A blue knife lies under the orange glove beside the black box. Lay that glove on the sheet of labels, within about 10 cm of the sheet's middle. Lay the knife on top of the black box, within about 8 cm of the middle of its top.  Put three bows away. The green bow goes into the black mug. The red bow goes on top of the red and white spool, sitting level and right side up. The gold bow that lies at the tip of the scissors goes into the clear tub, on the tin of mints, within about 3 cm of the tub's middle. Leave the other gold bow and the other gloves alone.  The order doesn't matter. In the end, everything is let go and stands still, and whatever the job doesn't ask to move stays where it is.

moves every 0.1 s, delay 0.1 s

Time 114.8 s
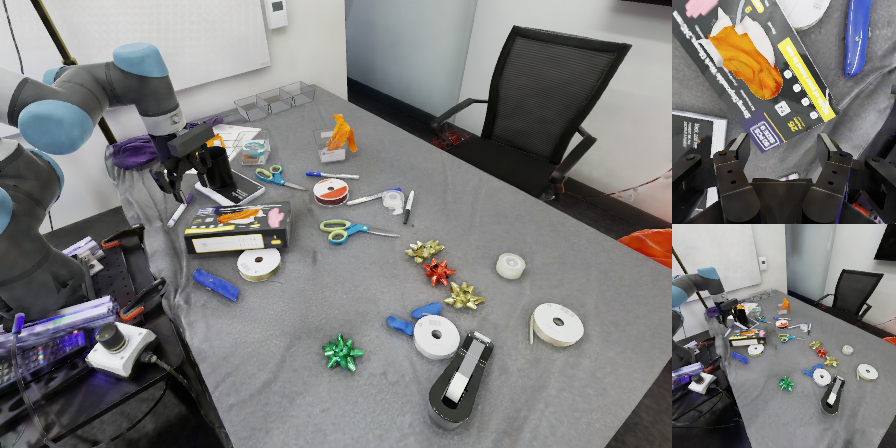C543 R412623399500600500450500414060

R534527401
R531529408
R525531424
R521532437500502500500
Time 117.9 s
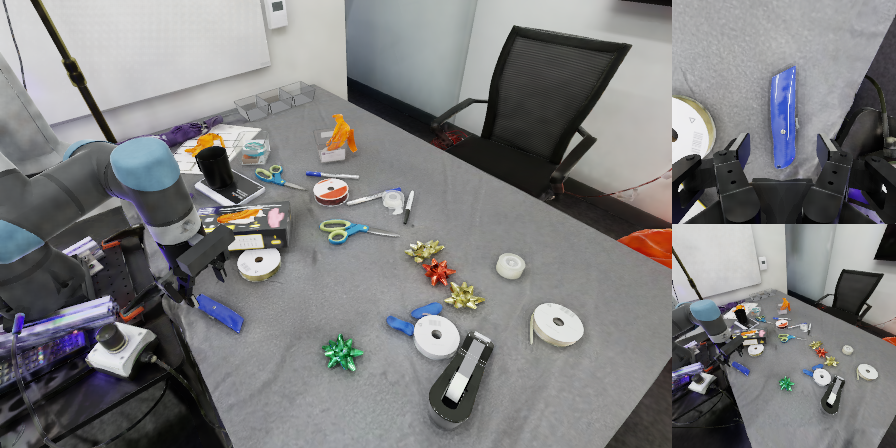C543 R430638348500600500446500416060

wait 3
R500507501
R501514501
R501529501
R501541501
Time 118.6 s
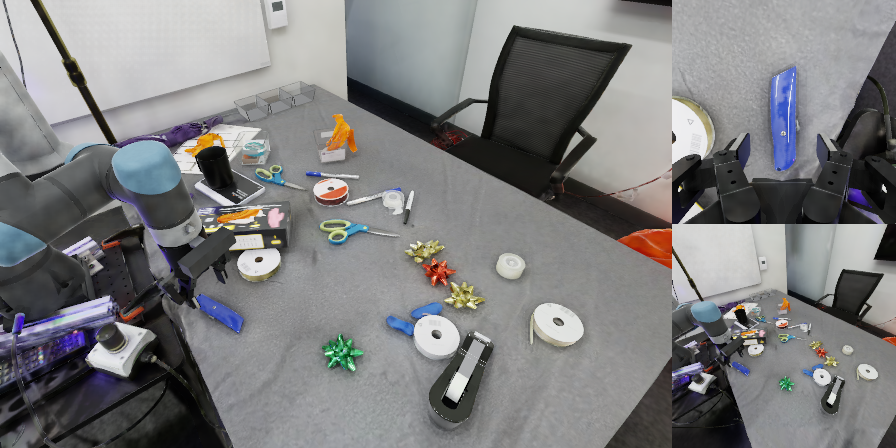C543 R430640348500600500446500416060

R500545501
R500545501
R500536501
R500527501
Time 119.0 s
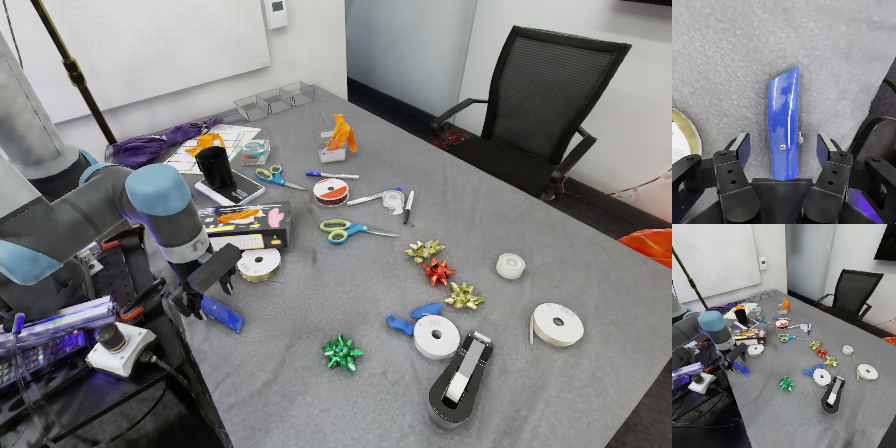C543 R430651348500600500446500416060

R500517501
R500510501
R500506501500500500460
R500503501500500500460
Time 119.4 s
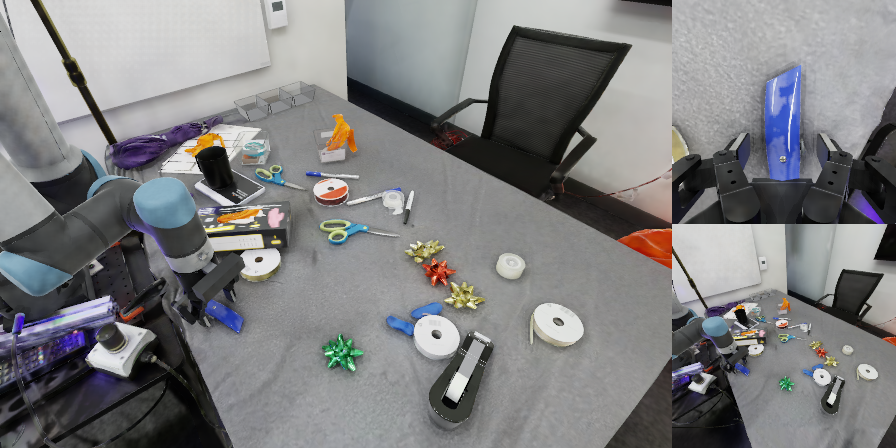C543 R430655348500600500446500416060

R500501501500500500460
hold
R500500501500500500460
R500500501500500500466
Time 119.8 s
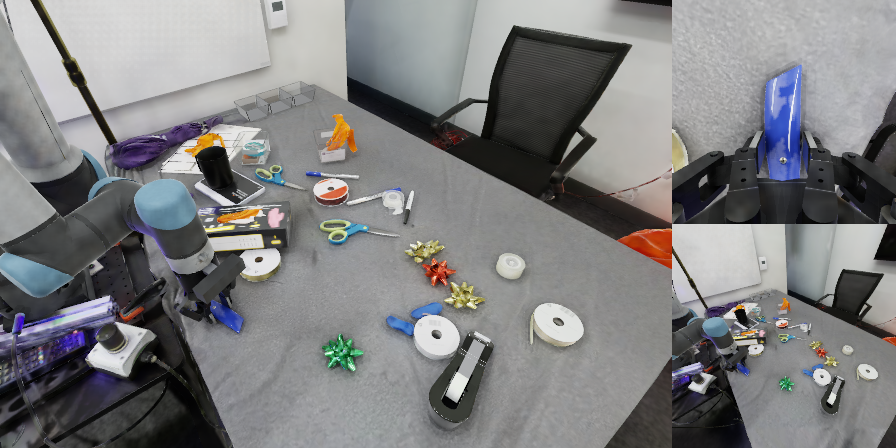C543 R430655348500600500446500416030

R500500501500500500470
R500500501500500500470
R500494501500500500470
R500487501
R500468500
